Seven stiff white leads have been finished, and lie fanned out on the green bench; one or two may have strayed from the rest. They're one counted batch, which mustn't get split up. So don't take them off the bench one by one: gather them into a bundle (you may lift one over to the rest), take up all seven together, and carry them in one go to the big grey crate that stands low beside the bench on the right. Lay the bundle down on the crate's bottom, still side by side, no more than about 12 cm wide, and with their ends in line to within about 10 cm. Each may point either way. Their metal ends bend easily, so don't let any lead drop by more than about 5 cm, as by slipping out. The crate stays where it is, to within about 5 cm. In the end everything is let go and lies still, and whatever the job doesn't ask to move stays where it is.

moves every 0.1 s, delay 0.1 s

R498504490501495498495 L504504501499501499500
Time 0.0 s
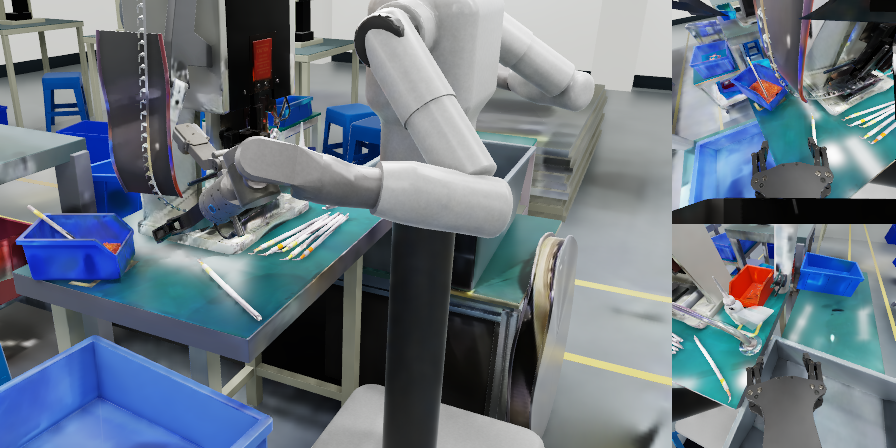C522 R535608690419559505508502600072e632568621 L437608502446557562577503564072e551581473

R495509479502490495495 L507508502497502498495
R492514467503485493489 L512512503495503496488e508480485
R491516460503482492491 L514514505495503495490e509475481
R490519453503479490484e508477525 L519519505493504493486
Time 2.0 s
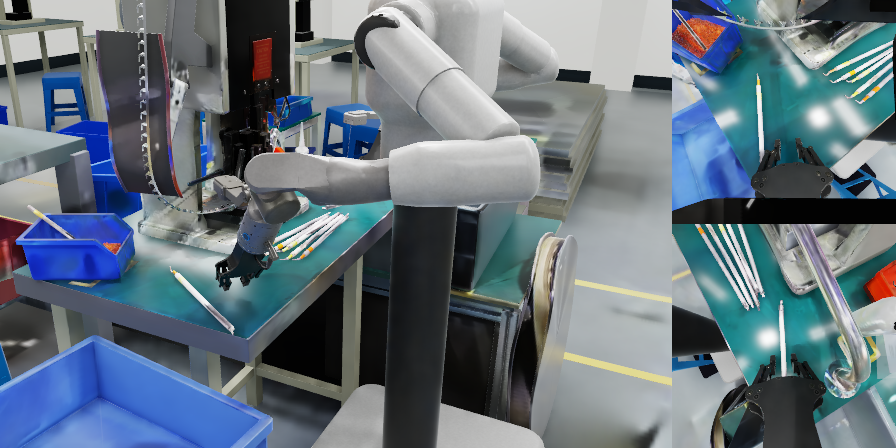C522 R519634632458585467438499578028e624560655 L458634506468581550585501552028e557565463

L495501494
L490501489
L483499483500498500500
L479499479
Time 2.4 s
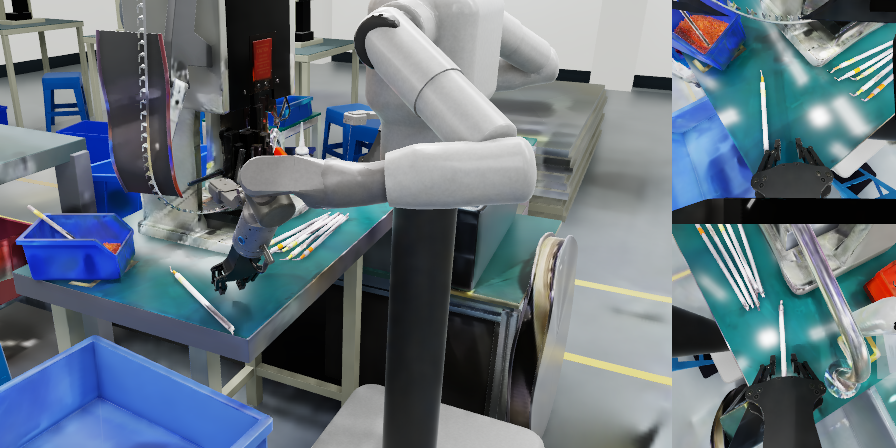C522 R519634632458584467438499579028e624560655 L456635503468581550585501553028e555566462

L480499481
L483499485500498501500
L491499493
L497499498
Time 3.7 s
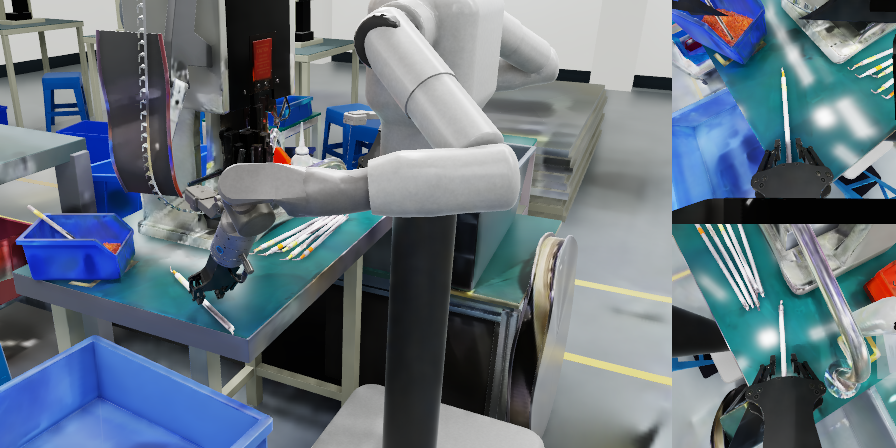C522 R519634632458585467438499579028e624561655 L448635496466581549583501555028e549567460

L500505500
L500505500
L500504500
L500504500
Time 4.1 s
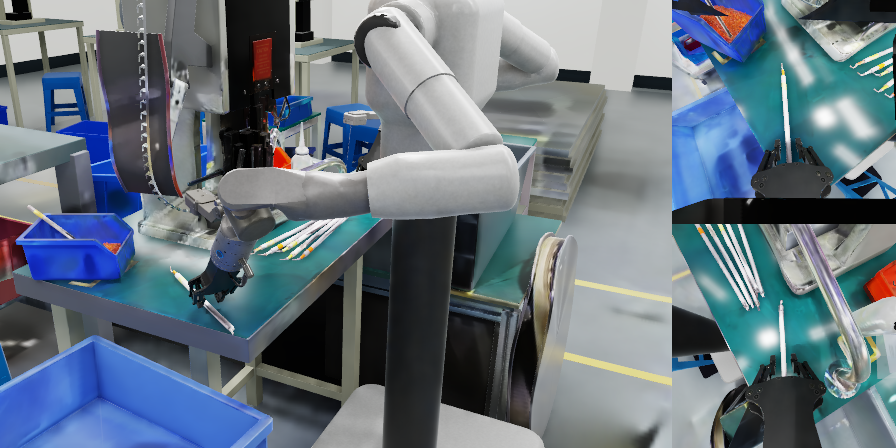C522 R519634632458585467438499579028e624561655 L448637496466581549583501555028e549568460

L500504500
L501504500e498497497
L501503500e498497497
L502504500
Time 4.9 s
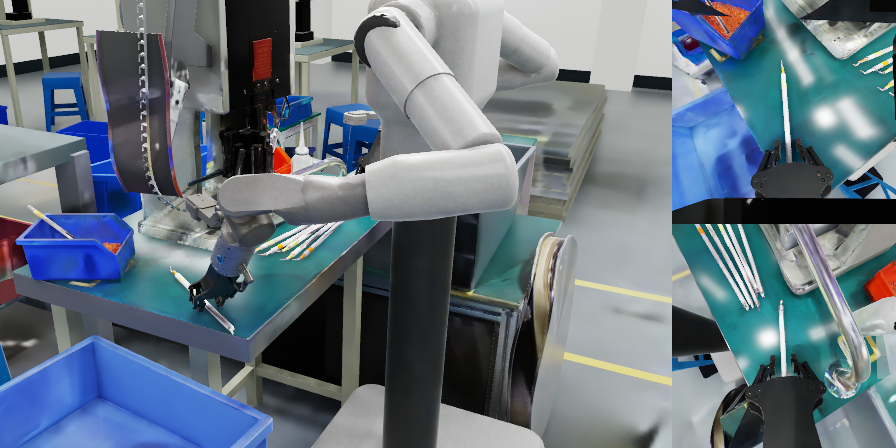C522 R519634632458585467438499579028e624561655 L448639497466580549583501555028e549567460

L500500500
L500500500500500500500
hold
hold
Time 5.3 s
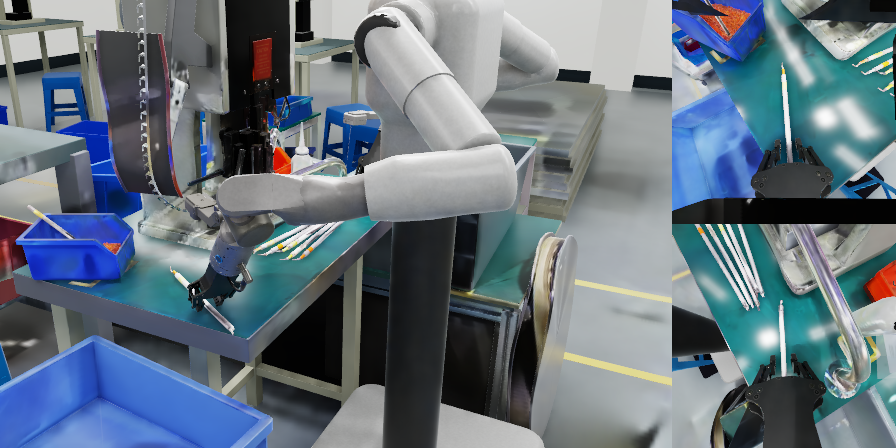C522 R519634632458585467438499579028e624561655 L448639497466580549583502555028e548568460

hold
hold
L501501500500500500494
L501500500500500500494
L500501500500500500488
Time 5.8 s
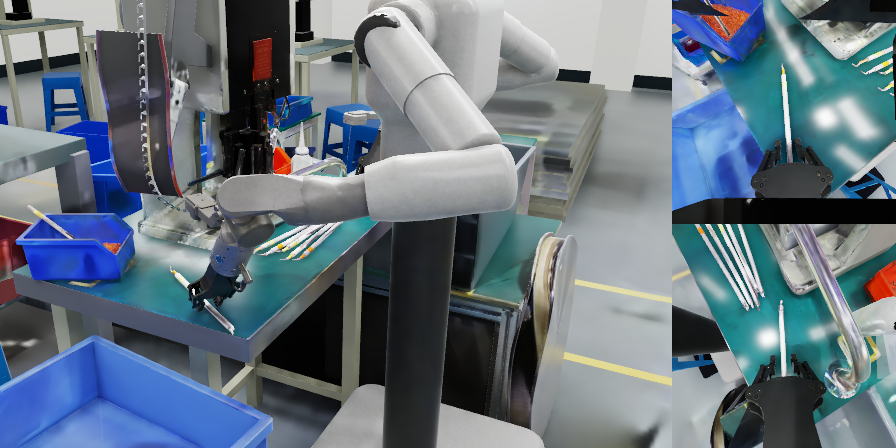C522 R519634632458585467438499579028e624561655 L448639497466580549583502555025e548568460

L500502500500500500489
L500502500500500500489
L500501500500500500492
L500501500500500500494
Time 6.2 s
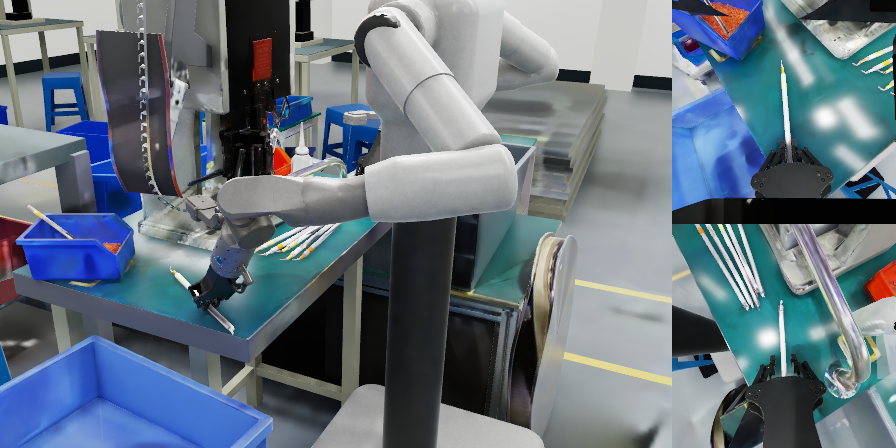C522 R519634632458585467438499579028e624561655 L448639497466580549583502555011e548568460

L499500500500500500495
L499497500500500500495
L500494500500500500495
L502488501500500500504
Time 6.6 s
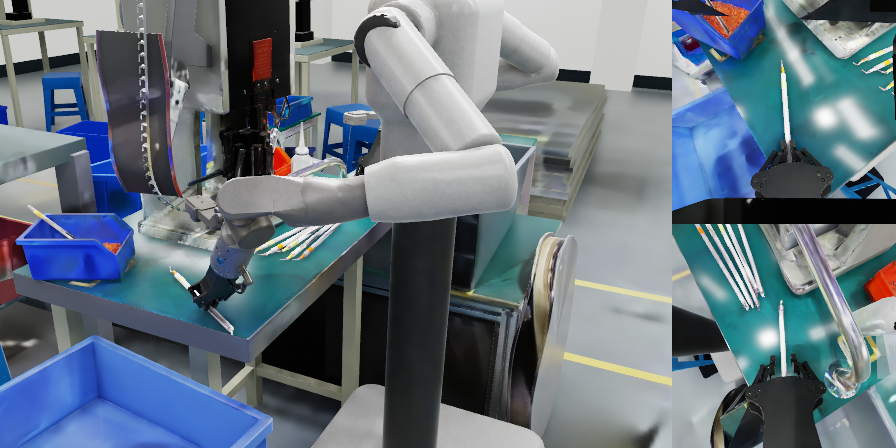C522 R519634632458585467438499579028e624561655 L448639497466580549583502555006e549568460

L505484501
L506485501
L506488500
L504493500
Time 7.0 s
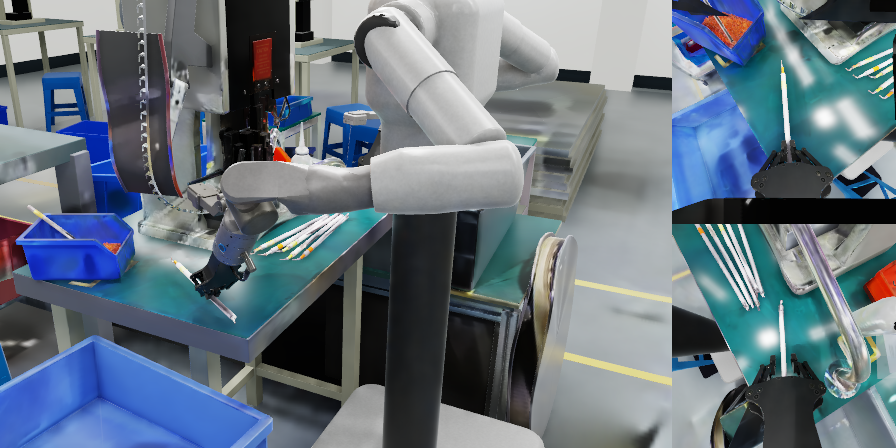C522 R519634632458585467438499579028e624561655 L449634497466580549583502555006e550566460

L502497500
hold
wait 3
L507499501500507500500
L513499501500513500500
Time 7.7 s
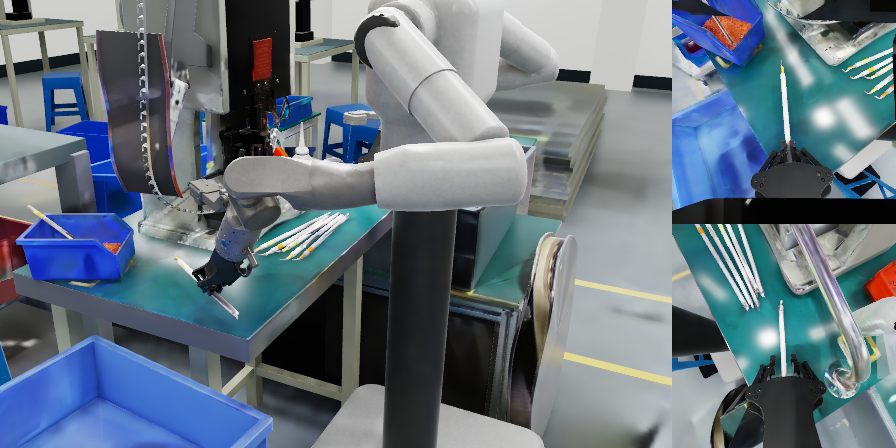C522 R519634632458585467438499579028e624561655 L451632497467580550584501554006e551565459

L519500499499520500500
L524499499499525500500
L527499500499526499500e483467478
L528499503499526499500e480464478
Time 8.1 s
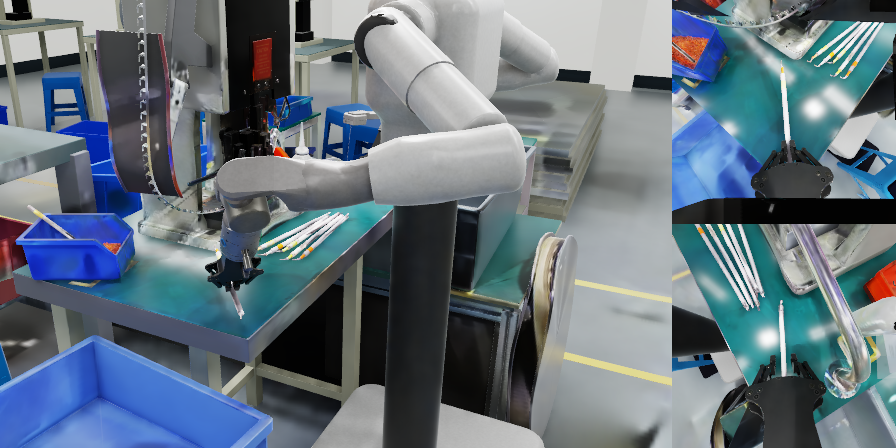C522 R519634632458585467438499579028e624561655 L459631498483579558597502525006e548559455

L530501516498525499500
L530501529499524499500
L530500546500523499500e480487490
L530500554500521500500e475488490
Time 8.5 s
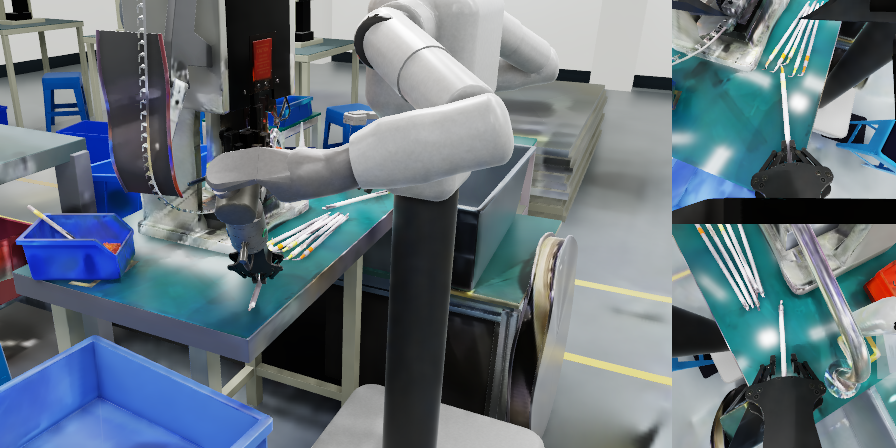C522 R519634632458585467438499579028e624561655 L471631507505580559600501491006e541550449

L532501558500518500500
L531501559501515499500
L529500560501512499500
L527501559500509500500
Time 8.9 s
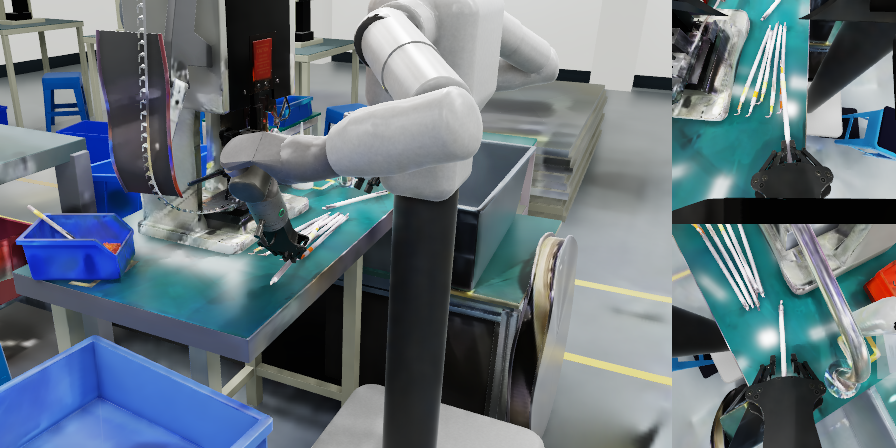C522 R519634632458585467438499579028e624561655 L483632529518580557595501469006e530548446

L527503557501508500500
L526504554501507500500
L520507541500505500500
L515510531500505501500
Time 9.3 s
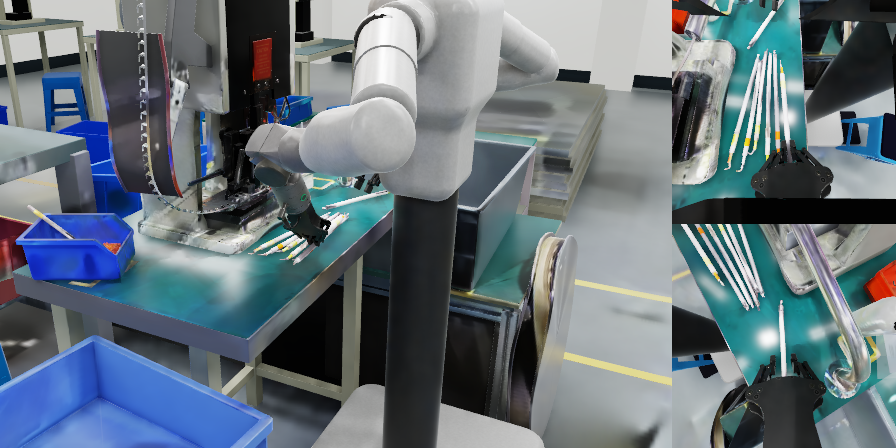C522 R519634632458585467438499579028e624561655 L494634551523580555592500461006e512551447

L506511519
L500510511
L496508504
L496504503
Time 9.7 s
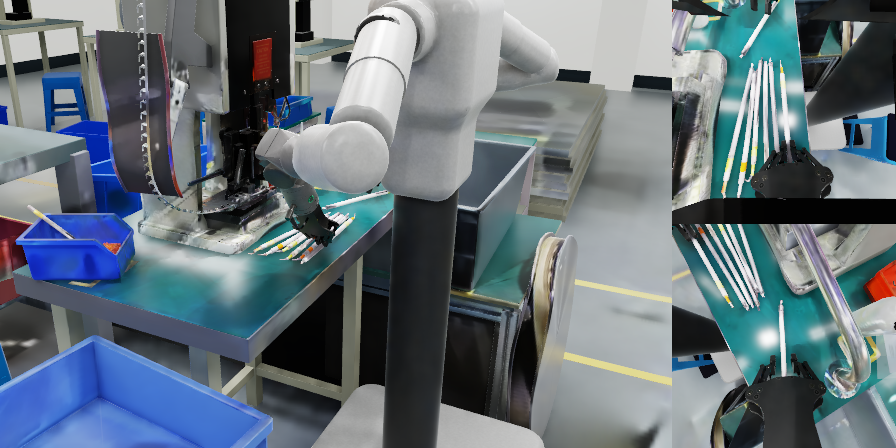C522 R519634632458585467438499579028e624561655 L497638558524580554591501458006e506558451

L496502501
L498501500
hold
hold
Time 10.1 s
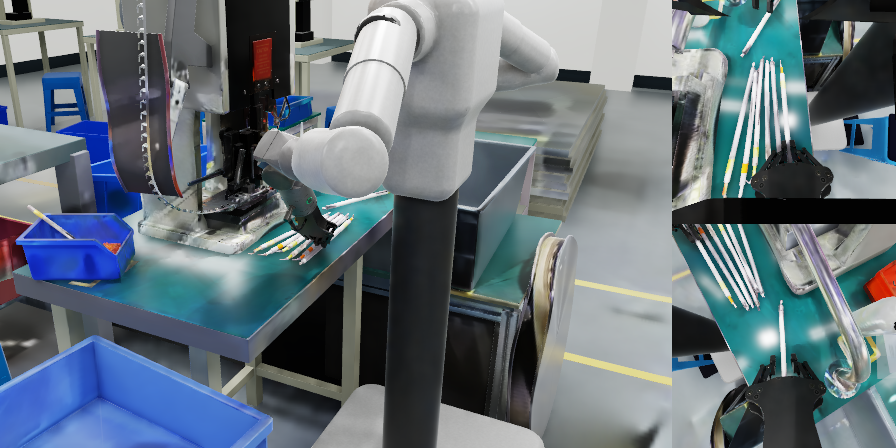C522 R519634632458585467438499579028e624561655 L496639559524580554591501458006e506559451

hold
L499501500500500500514
L499500500500500500508
hold
hold
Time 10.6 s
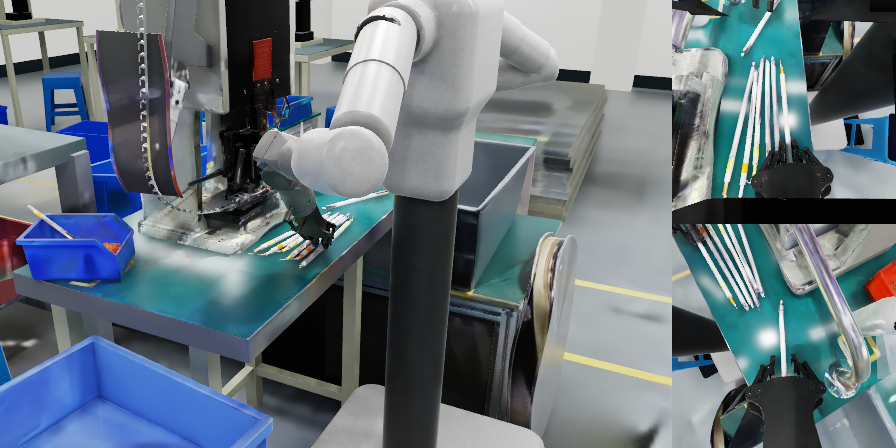C522 R519634632458585467438499579028e624561655 L496639559524580554591501458015e506559451

L499495498
L498490497
L495486488500498500500
L491483480501497500500
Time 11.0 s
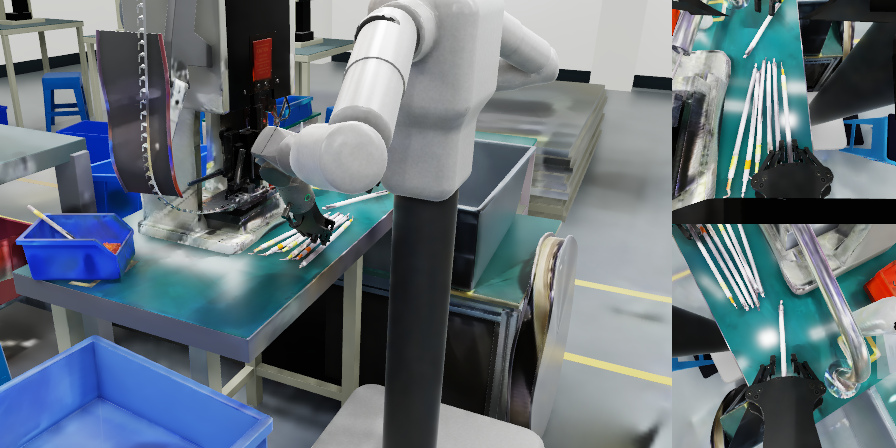C522 R519634632458585467438499579028e624561655 L495637558524580555591501458014e505558451

L484484465500495500510
L479485455500492499510
L475485447500489499515
L471486444501488500510
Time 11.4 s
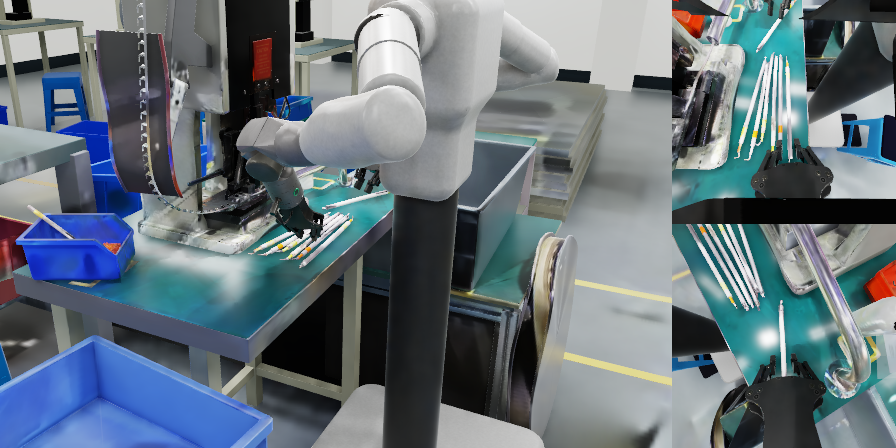C522 R519634632458585467438499579028e624561655 L488628544521578558594501466024e518547446

L471486446501488500513e550502507
L471486448501488500508e536503508
L475488458501490500509
L480491466500493500505
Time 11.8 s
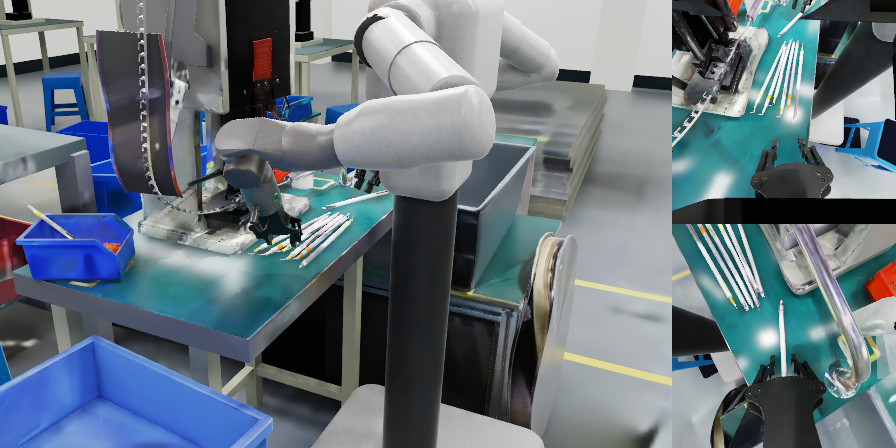C522 R519634632458585467438499579028e624561655 L478623526513577563598501479038e536547447

L490495482500496500500
L496499494
hold
hold
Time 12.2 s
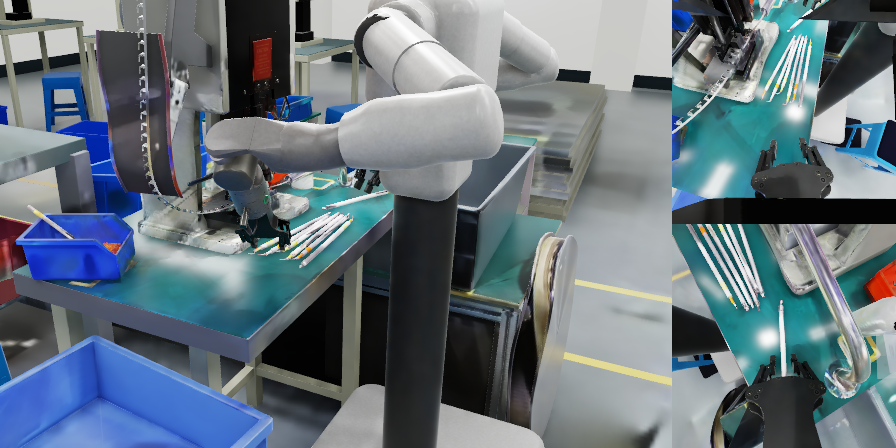C522 R519634632458585467438499579028e624561655 L473620518509577563599501485043e539547448

hold
R500501500
R500503500
R500504500
R500504500
R500504500
R500504500
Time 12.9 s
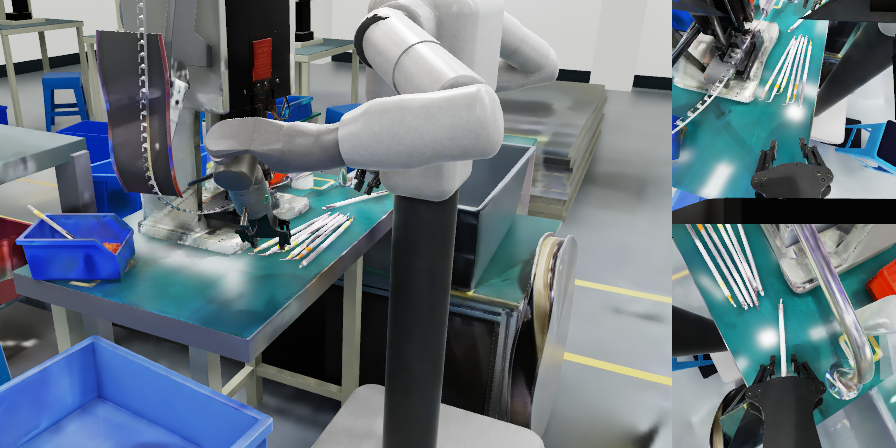C522 R519636632458585467438499579028e624561655 L473620518509577563599501485043e539547448

R500504500
R500504500500499500500
R500504500
R500504500
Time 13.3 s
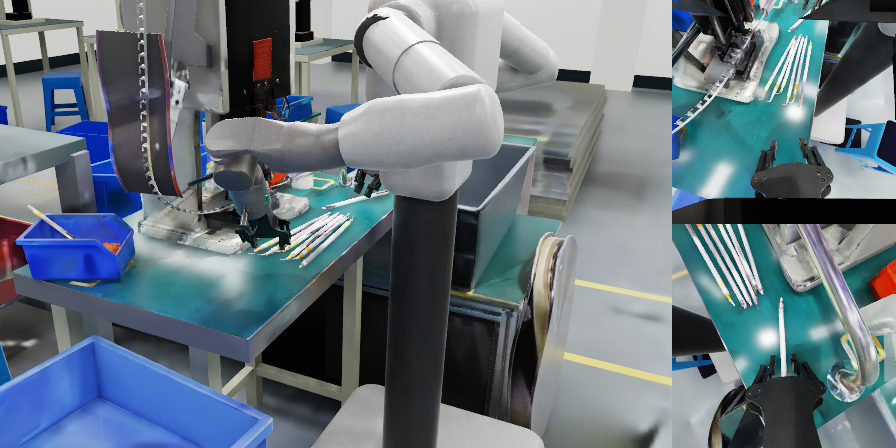C522 R519637632458584467438499578028e624561655 L473620518509577563599501485043e539547448

R500504500
R500503500
R500503500
R500503500
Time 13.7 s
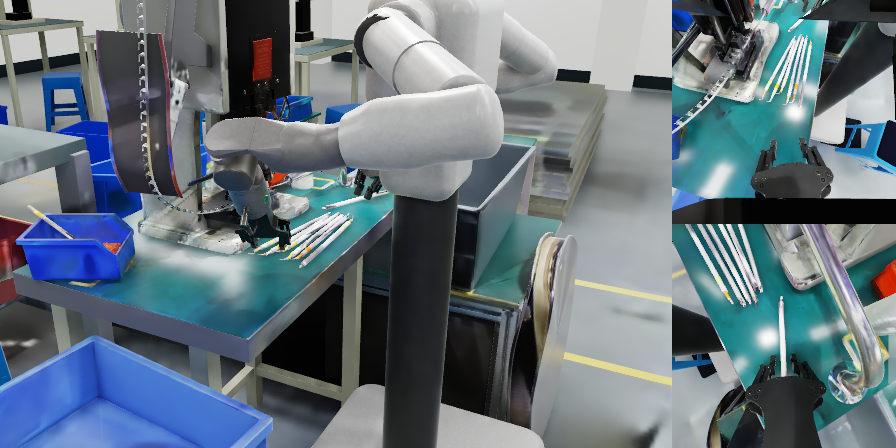C522 R519639632458585467438499578028e624562655 L473620518509577563599501485043e539547448

R500503500
R500504500
R500504500
R500500500
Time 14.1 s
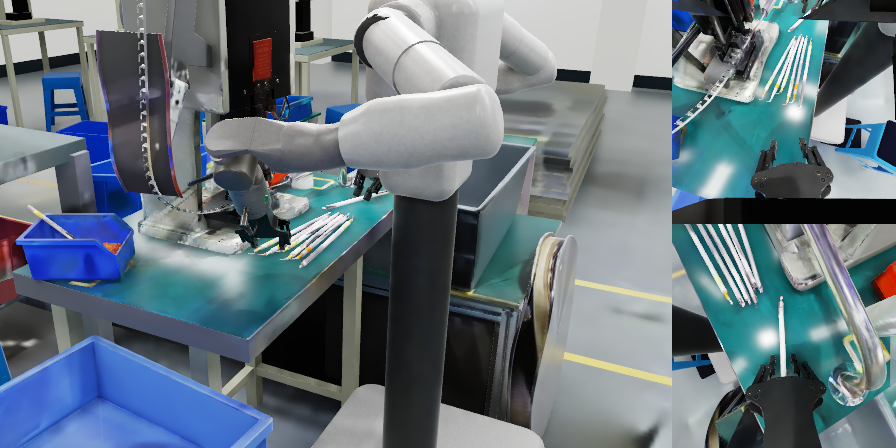C522 R518639632457584467437499578028e623562655 L473620518509577563599501485043e539547448

R500500500
hold
hold
hold
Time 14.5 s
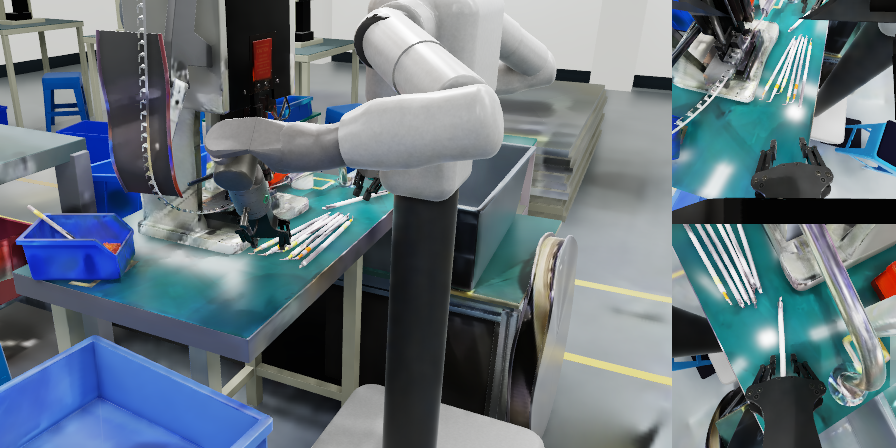C522 R518639632458584467438499578028e623563655 L473620518509577563599501485043e539547448

hold
R500500500500499501494
R500500500500499501494
R501501500500500500488
R500502501500500500489
R500502500500500500490
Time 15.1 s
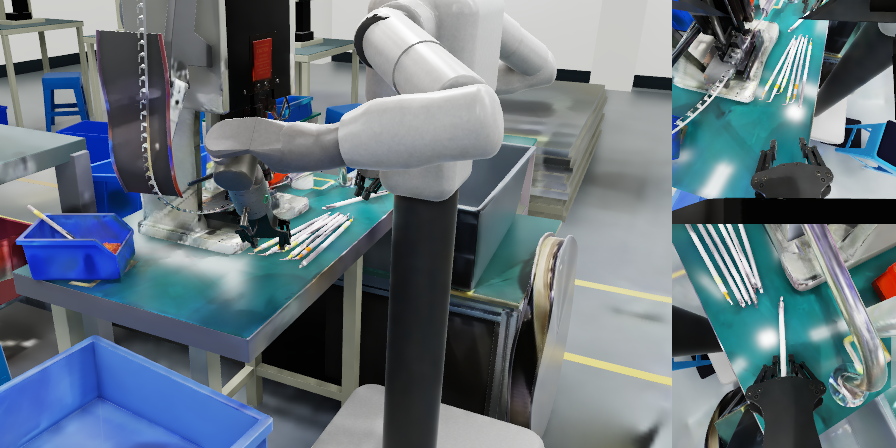C522 R518639631458584467437499578020e623562655 L473620518509577563599501485043e539547448

R500501500500500500493
R500501500500500500494
R499500500500500501495
R499497500500500501495
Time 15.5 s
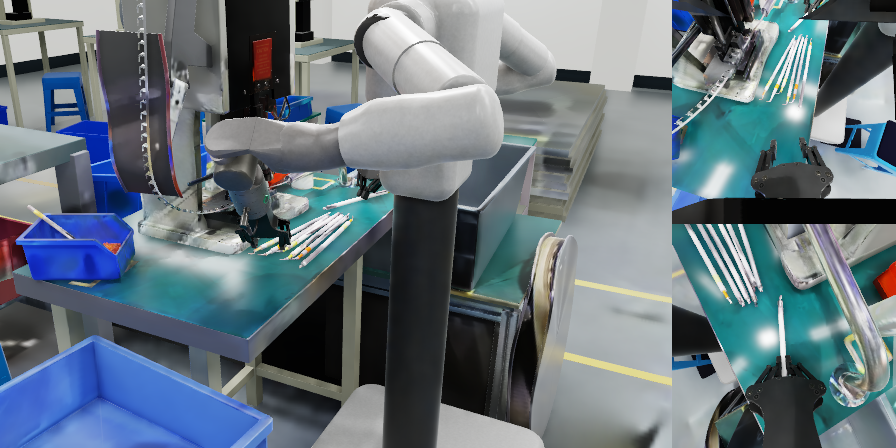C522 R519640632458584467437499578007e623562655 L473620518509577563599501485043e539547448

R500494499500500500495
R500489498500500500504
R500486497
R501487497
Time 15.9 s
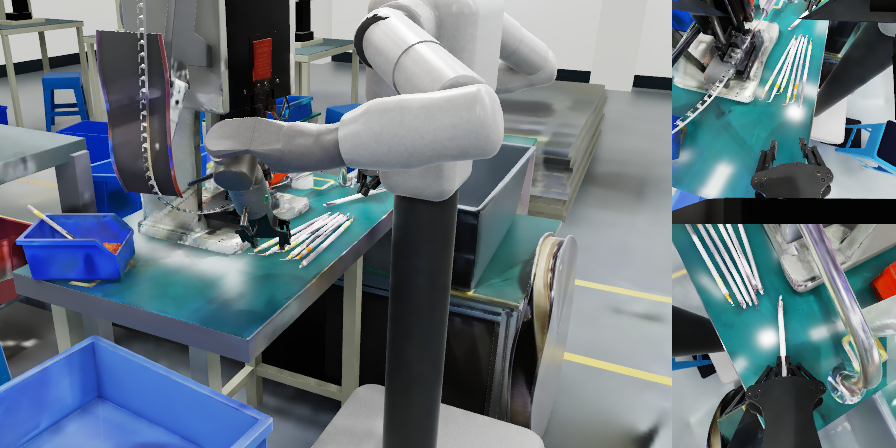C522 R519638631458585467438499578007e623562655 L473620518509577563599501485043e539547448

R501489497
R500494498
R500498499
hold
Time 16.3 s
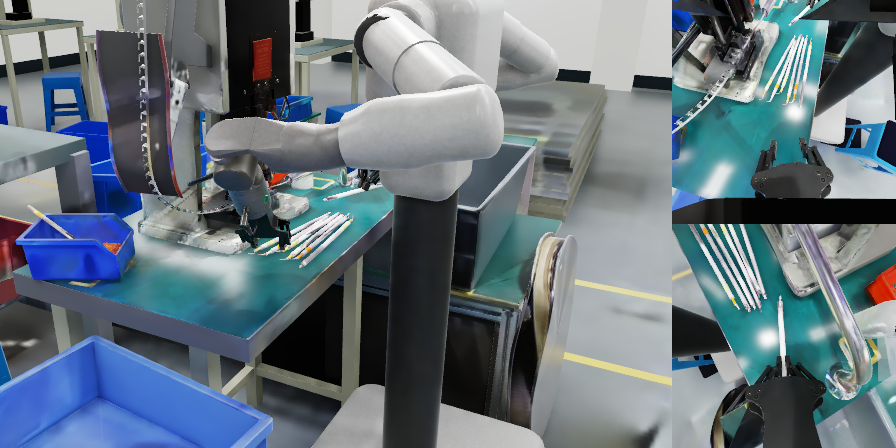C522 R519634630458585467437499578007e624561655 L473620518509577563599501485043e539547448

hold
hold
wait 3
R497499487500496501500
R494499474499491501500
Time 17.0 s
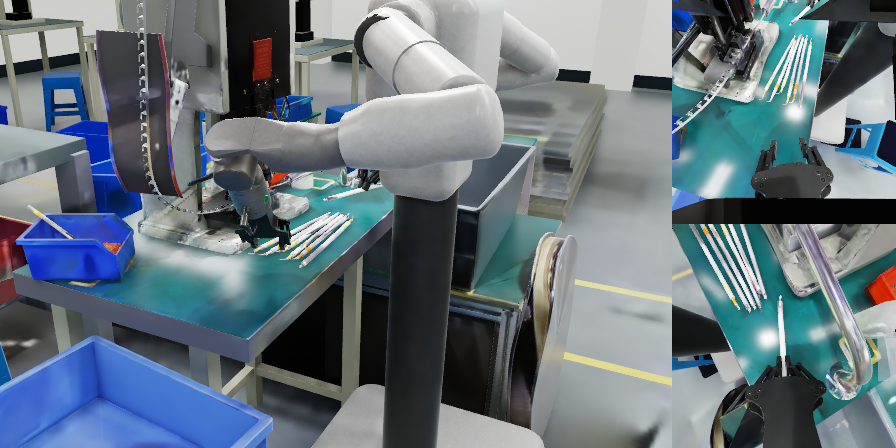C522 R519634630458584467437499577007e623561655 L473620518509577563599501485043e539547448

R491498457499486500500
R489498449500483500500
R487497442499481501500
R485497441499481502500
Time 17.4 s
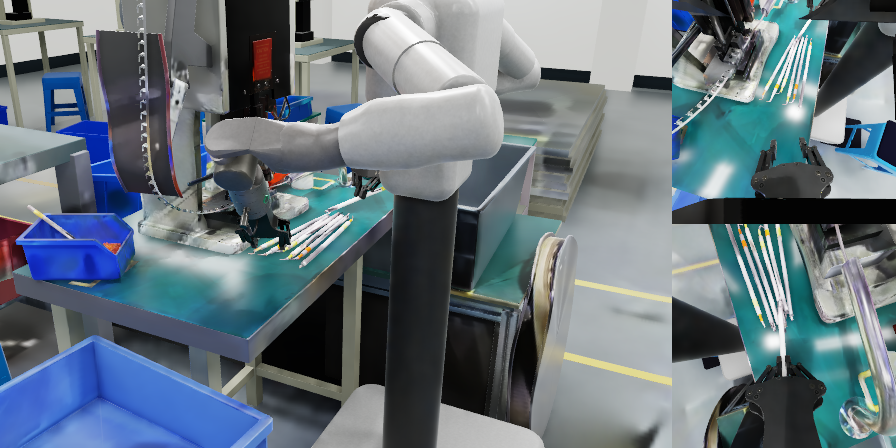C522 R516634612466584459423500563007e614568660 L473620518509577563599501485043e539547448

R485497441499485502500
R486498441499488501500
R488499440498491501500
R489500441499494501500
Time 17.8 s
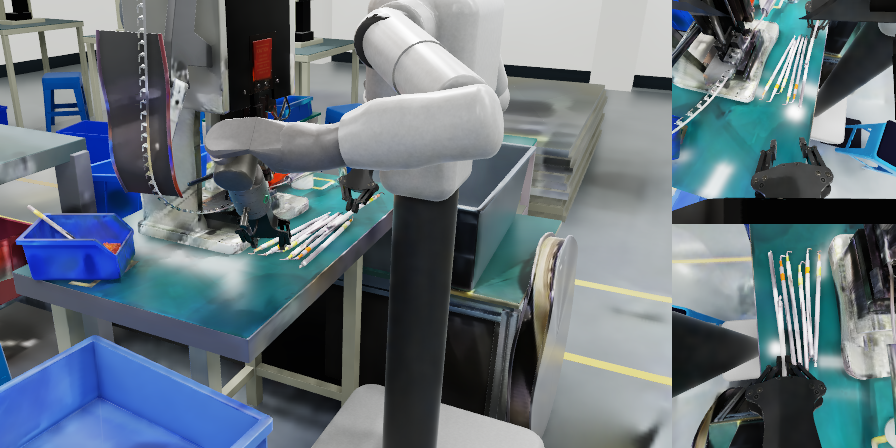C522 R510634589474584452412499547007e597582659 L473620518509577563599501485043e539547448

R492503446499496500500
R494504451499496500500
R496507466
R497509477
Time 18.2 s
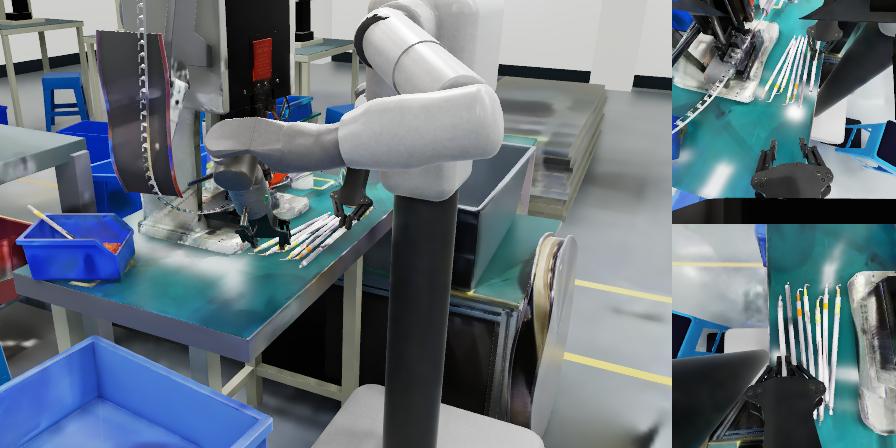C522 R506635569476583450409499542007e584592650 L473620518509577563599501485043e539547448

R497509490
R497508496e501505489
R497506500e502504491
R498503500
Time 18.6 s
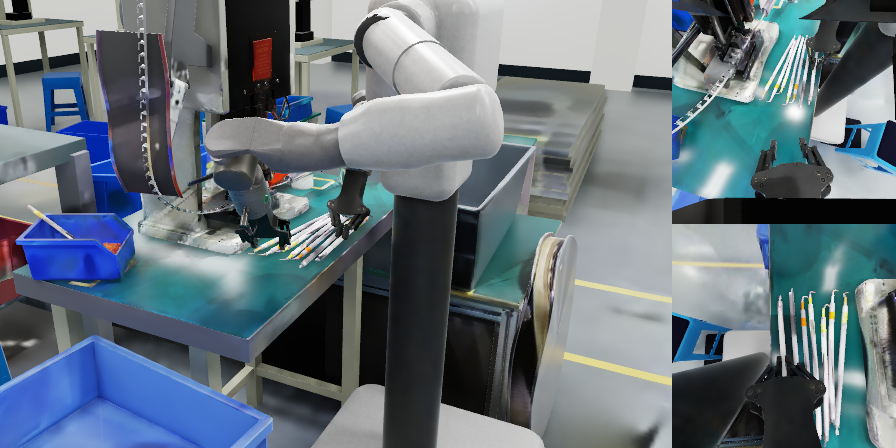C522 R505639565476583450409499542007e582595646 L473620518509577563599501485043e539547448

R498502501
hold
hold
hold
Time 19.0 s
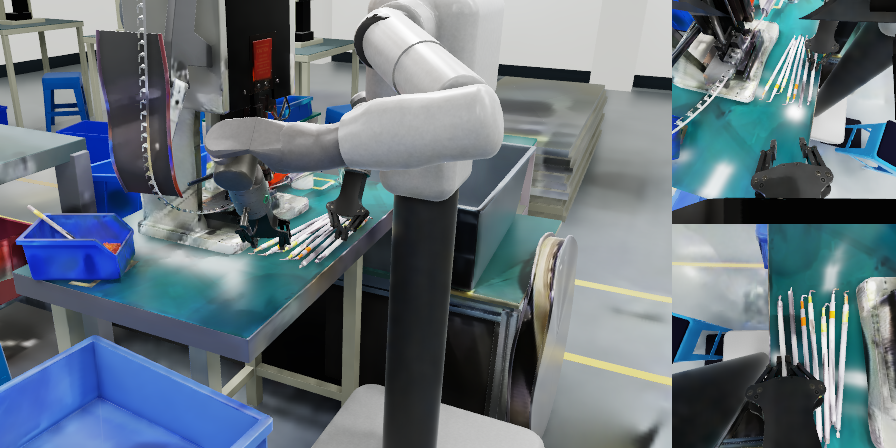C522 R504639566476583450409499542007e583595645 L473620518509577563599501485043e539547448

hold
R499500500501500500514
R499499500501500500508
R500499499500499500505
hold
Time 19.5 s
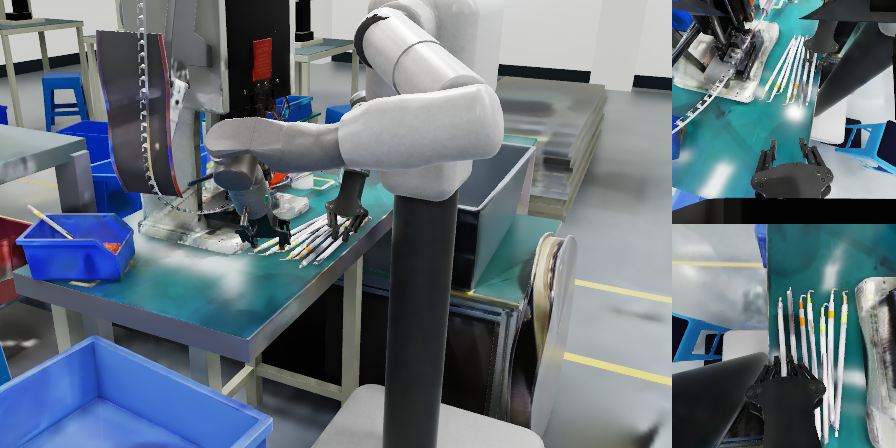C522 R504639566476584450409499542016e582595645 L473620518509577563599501485043e539547448

R500497500
R500493500
R497491501501500502514
R495492502502501504514e502501497
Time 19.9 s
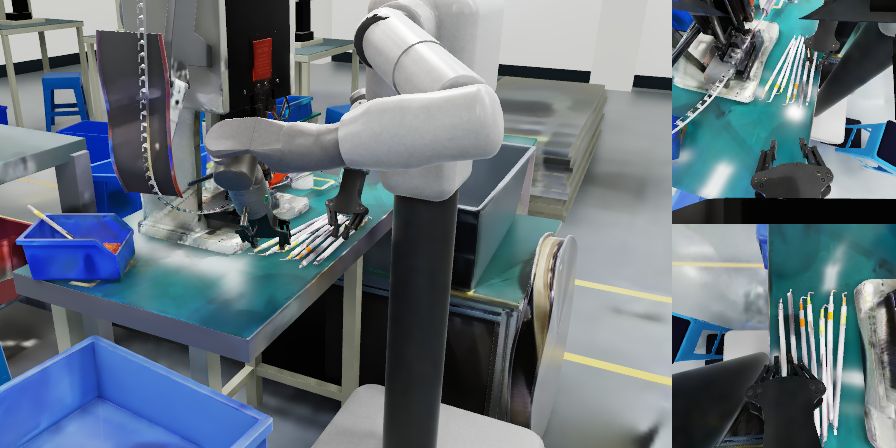C522 R504637566476584450409499542017e581595645 L473620518509577563599501485043e539547448

R494494503503501505527e505501495
R494495502503501505519
R493496503503502506529
R494497502502501506520
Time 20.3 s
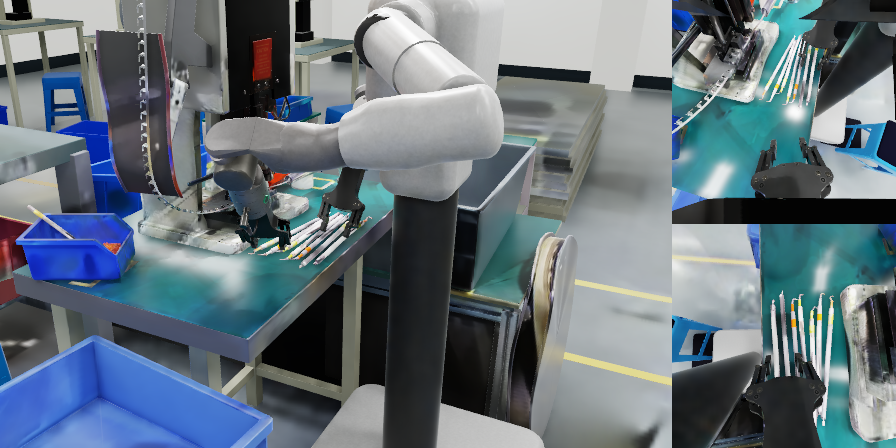C522 R500635567469584455410490543048e582595644 L473620518509577563599501485043e539547448

R497500501502501504520
R497502502502501503511
R499503500501500501506e509502490
R500503500e509503488
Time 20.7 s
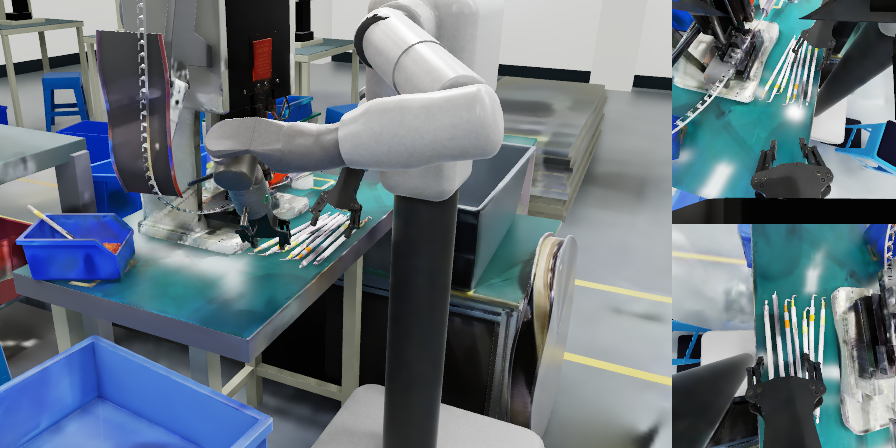C522 R498635568463583458412483544072e584595643 L473620518509577563599501485043e539547448

R501502499
hold
hold
hold
